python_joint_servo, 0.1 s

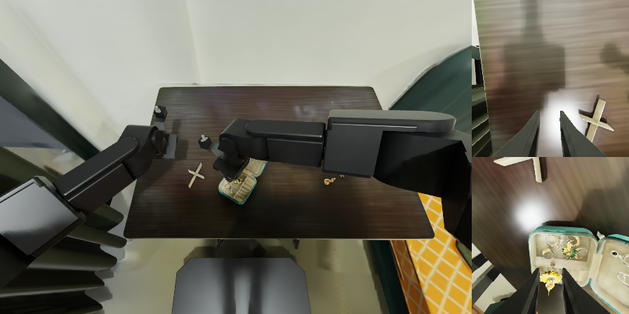R joints -52 10 93 -75 -68 -10 70, 476 36 79, -13 8 -99, 84 -52 -16, 24. L joints 25 -34 -50 89 46 34 -59, 558 230 88, 37 -3 -93, -8 -100 0, 21. Torso joints 21. Base. Camera 221 24 637, 50 0 -87, 0 -100 0
right.servo_j([-0.910, 0.170, 1.624, -1.304, -1.184, -0.166, 1.227])
right.gripper.move(0.024)
left.servo_j([0.436, -0.591, -0.878, 1.548, 0.800, 0.600, -1.028])
left.gripper.move(0.021)
torso.move(0.021)
base.move(0.000, 0.000, 0.000)

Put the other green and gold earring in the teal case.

right.servo_j([-0.910, 0.163, 1.657, -1.280, -1.196, -0.163, 1.198])
right.gripper.move(0.020)
left.gripper.move(0.022)
